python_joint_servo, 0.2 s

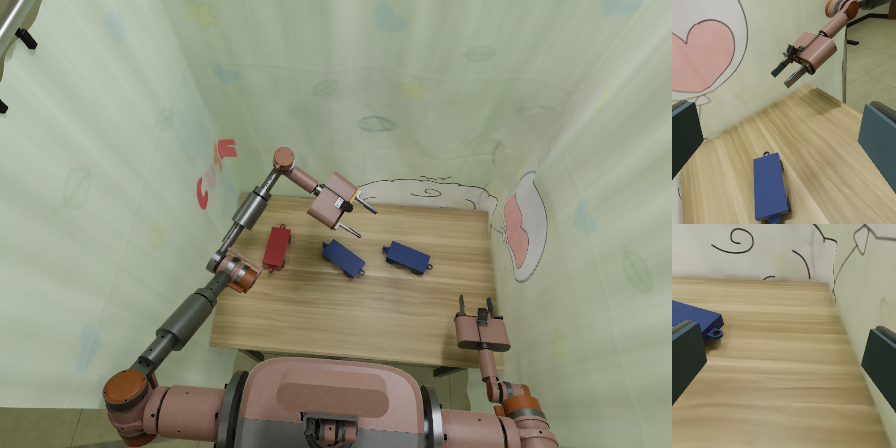R joints 61 -73 -79 -120 19 23 0, 376 -423 171, 94 -1 -35, -1 -100 2, 78. L joints -148 -104 114 -41 -86 92 95, 529 -54 359, -41 -86 -29, -84 49 -24, 78. Camera 24 -4 1399, 43 3 -90, 8 -100 1
right.servo_j([1.063, -1.270, -1.379, -2.098, 0.330, 0.407, 0.003])
right.gripper.move(0.078)
left.servo_j([-2.590, -1.823, 1.985, -0.718, -1.503, 1.605, 1.659])
left.gripper.move(0.078)

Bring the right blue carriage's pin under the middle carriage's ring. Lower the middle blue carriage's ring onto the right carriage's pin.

left.servo_j([-2.591, -1.823, 2.052, -0.775, -1.480, 1.583, 1.646])
